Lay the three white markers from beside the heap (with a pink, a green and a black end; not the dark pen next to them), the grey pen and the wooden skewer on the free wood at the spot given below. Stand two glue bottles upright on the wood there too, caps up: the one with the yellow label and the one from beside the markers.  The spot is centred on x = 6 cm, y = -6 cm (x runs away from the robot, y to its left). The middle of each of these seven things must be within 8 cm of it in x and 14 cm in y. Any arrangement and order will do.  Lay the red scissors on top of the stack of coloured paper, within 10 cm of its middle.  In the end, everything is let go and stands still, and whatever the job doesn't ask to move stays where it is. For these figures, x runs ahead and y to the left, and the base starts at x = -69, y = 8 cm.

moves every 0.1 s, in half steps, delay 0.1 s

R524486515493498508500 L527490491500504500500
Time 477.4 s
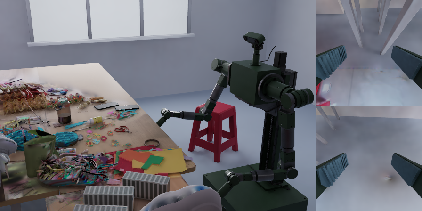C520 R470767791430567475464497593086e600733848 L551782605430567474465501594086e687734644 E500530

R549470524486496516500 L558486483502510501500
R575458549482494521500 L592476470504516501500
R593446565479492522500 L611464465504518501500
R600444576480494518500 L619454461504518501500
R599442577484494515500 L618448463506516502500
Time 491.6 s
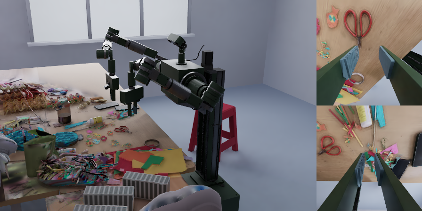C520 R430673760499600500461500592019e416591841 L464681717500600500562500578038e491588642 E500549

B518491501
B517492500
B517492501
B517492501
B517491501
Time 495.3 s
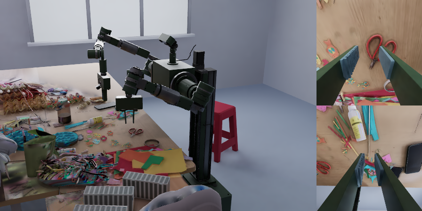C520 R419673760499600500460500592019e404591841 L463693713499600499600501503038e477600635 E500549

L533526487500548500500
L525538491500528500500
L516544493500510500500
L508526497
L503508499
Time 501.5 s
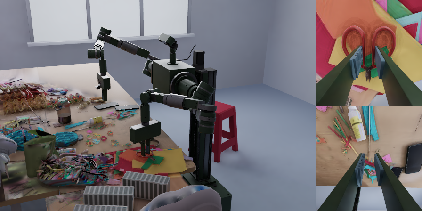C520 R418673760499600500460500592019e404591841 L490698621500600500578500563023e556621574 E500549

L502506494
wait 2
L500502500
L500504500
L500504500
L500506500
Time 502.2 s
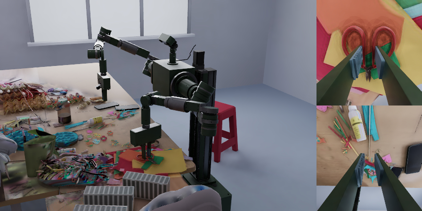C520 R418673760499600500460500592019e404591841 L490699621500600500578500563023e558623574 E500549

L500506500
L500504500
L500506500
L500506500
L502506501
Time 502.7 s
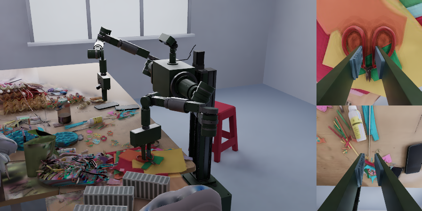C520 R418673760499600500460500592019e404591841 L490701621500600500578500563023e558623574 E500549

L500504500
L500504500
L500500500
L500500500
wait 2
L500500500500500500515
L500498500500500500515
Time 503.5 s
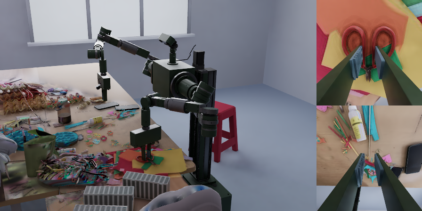C520 R418673760499600500460500592019e404591841 L490701620500600499578501563033e558623574 E500549

L500478500500500500507
L500458500
L498470499
L498490499
hold
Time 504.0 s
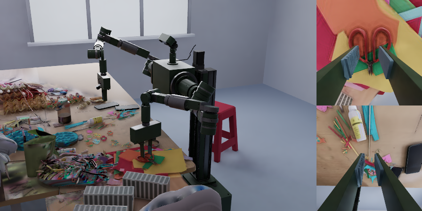C520 R418673760499600500460500592019e404591841 L490696621500600500578500563037e555620575 E500549

hold
L480482501497496501500
L458466502496490500500
L419466504489472506473
L389472507481456510473
L380482507477452508487
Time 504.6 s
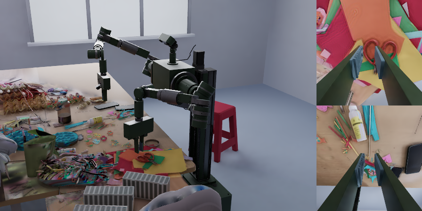C520 R418673759499600500460500592019e404591841 L475689621497600491562509578013e542612579 E500549

L380490507477452508500
L380498507477450510500
L380504507477450510500e371448583
L378510508477450508500e370460596
L374512507477450508500
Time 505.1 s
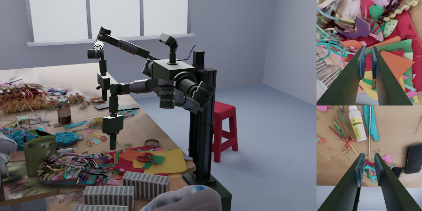C520 R418673759499600500460500592019e404591841 L442689622498595469517531594010e509601597 E500549

L381528510482458508500
L388538510484466507500
L425544508490482503500
L460546508
L484528502
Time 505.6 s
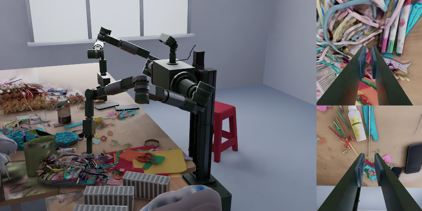C520 R418673760499600500460500592019e404591841 L418699625503591459493541591010e486604616 E500549

L496508500
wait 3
L499504502
L499508502
L499508502
L499508502
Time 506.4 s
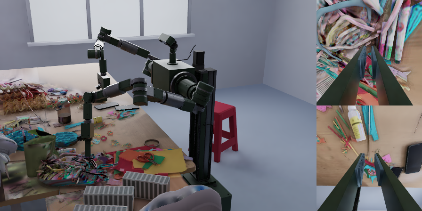C520 R418673760499600500460500592019e404591841 L417700625503591459493541591010e484606617 E500549

L499510504
L499506502
L500504500
L500506500
L500506500
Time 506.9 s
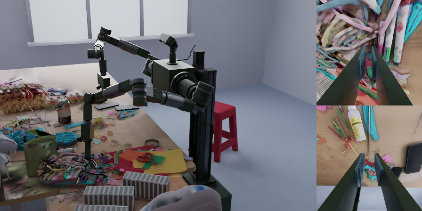C520 R418673760499600500460500592019e404591841 L417702625503591459493541591010e483607617 E500549

L500506500
L500506500
L500506500
L500506500
L500500500
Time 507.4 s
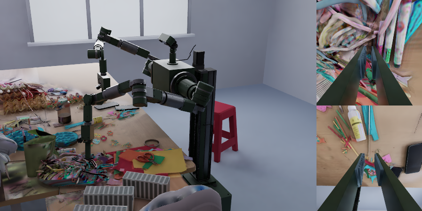C520 R418673760499600500460500592019e404591841 L417703625503591459493541591009e483607617 E500549

L500500500
L500500500
L502498501
L502496501
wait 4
L499498508
L498496514
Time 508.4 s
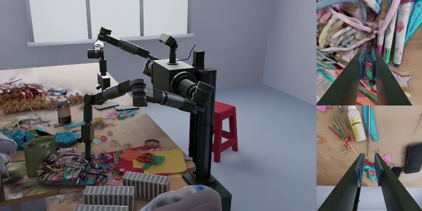C520 R418673760499600500460500592019e404591841 L417703626503591459493541591009e483607618 E500549

L499498519
L499498519
L497494512
L499492504
L500484500509500499500
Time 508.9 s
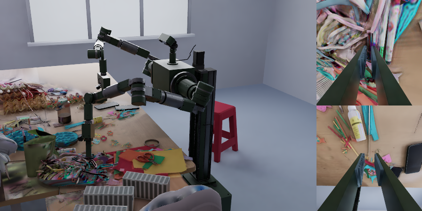C520 R418673760499600500460500592019e404591841 L417702629503591459493541591009e483607618 E500549

L500476500519500501500
L500488517537492504534
L502506533552484506534
L503516531547484506519
L501518524535488505500
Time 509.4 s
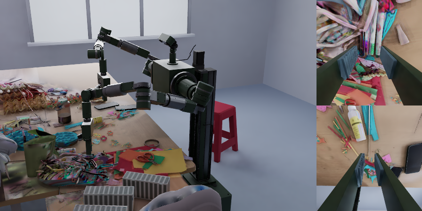C520 R418673760499600500460500592019e404591841 L417700634501600491484509598043e489609609 E500549

L500512515518494503500
L501504503
hold
hold
hold
L498488488487504499466
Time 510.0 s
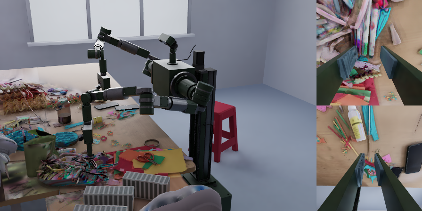C520 R418673760499600500460500592019e404591841 L418702636500600499482501598043e491611607 E500549

L498478478475506497466
L498482469459510494482
L499492461447514493500
L500502468457512495500
L499508476473508498500
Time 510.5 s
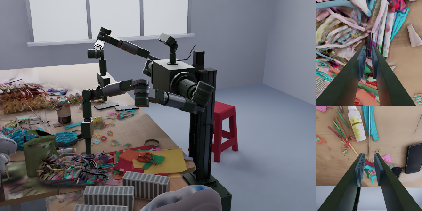C520 R418673760499600500460500592019e404591841 L417699628502593463492537593011e485606615 E500549

L499508487486504498500
hold
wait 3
L500504500
L499506502
L501508503
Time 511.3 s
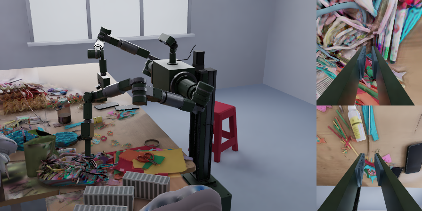C520 R418673760499600500460500592019e404591841 L417701627502591459493541591011e483606618 E500549

L501506503501498498500
L500506500
L500508500
L500506500
L500506500
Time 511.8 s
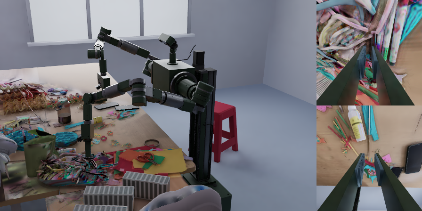C520 R418673760499600500460500592019e404591841 L417702627504591459492541591011e482607619 E500549

L500506500
L500506500
L500506500
L500506500
L499508502
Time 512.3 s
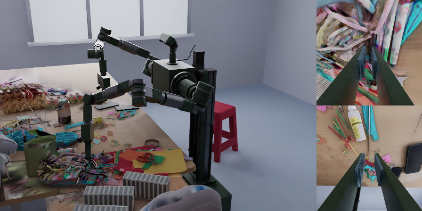C520 R418673760499600500460500592019e404591841 L417703627503591459493541591010e482608619 E500549

L500500500
L500500500
L500502500
L501498503
L501496503
hold
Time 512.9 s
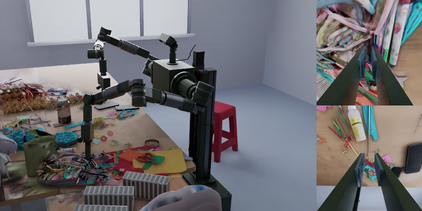C520 R418673760499600500460500592019e404591841 L417703627503591459493541591010e482608619 E500549

hold
hold
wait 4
L499500504
L499500508
L500500511
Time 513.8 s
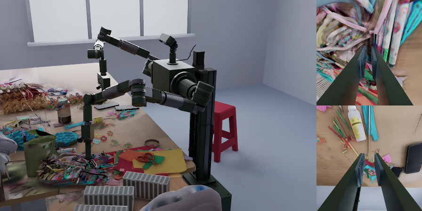C520 R418673760499600500460500592019e404591841 L417703628504591459493541591010e482608619 E500549

L499502513
L497502512
L498500510
L500500504
hold
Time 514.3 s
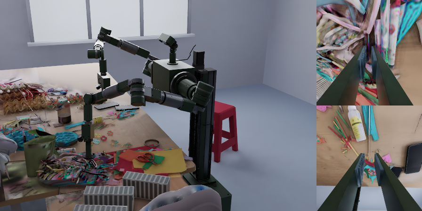C520 R418673760499600500460500592019e404591841 L417703630504591459493541591010e481607620 E500549

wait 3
L500494500
L500490500
L499482502508500501500
L499474502518502503500
L500484517536490506533
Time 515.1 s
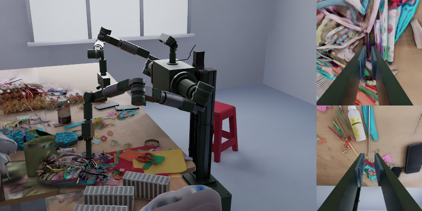C520 R418673760499600500460500592019e404591841 L417700630503594465493535593010e484608617 E500549

L501498535552480506533
L503510536545480505518
L504518527534484507500
L502512516520492504500
L501504503
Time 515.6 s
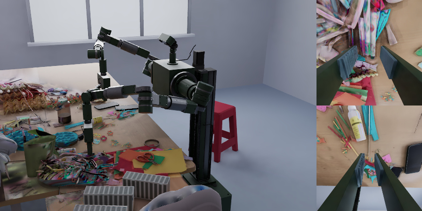C520 R418673760499600500460500592019e404591841 L418702638500600499478501598043e491612606 E500549

hold
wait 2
L496502498
L494506500
L496506500
L498506499
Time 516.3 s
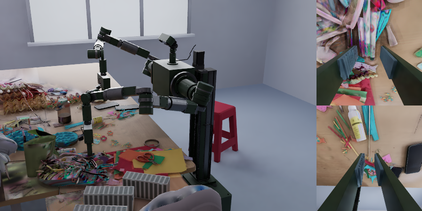C520 R418673760499600500460500592019e404591841 L417703638500600500478500598043e491613606 E500549

L498508499
L500510500
L500510500
L500508500
L500506500
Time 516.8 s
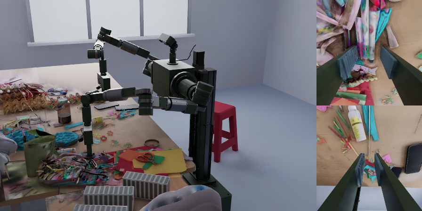C520 R418673760499600500460500592019e404591841 L417704638500600500478500598043e491614606 E500549

L500506500
L500506500
L501504498
L500504500
L500506500
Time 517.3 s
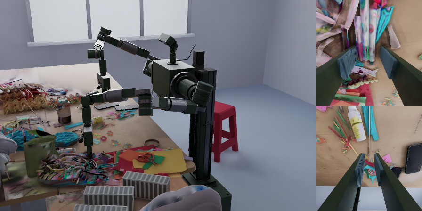C520 R418673760499600500460500592019e404591841 L417705638500600500479500598043e490614606 E500549

L500506500
L500504500
L500500500
hold
L500500500
hold
L500498500500500500474
L500498500500500500474
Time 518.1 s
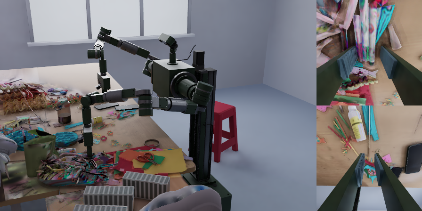C520 R418673760499600500460500592019e404591841 L417706638500600500478500598030e490615606 E500549

L501500498500500500488
L500498500500500500489
L500490504500500500489
L500482506500500500489
L500474506
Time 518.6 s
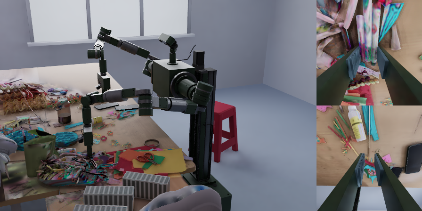C520 R418673760499600500460500592019e404591841 L417704639500600500478501598029e491613605 E500549

L502470505
L517460507
L529454508
L518470503
L504490500
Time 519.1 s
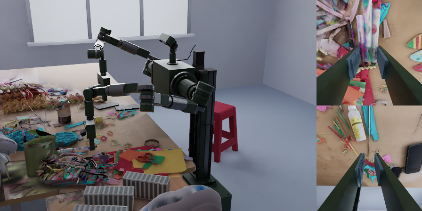C520 R418673760499600500460500592019e404591841 L421696640500600499479501598029e493608605 E500549

hold
hold
L516490519
L532480539
L554478565
L570484582500498500490
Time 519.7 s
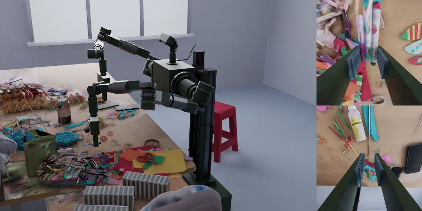C520 R418673760499600500460500592019e404591841 L428693648501600499478501597029e495605605 E500549

L577490592
L580494595499498502490
L581498598
L580498595500498500490
L580502595
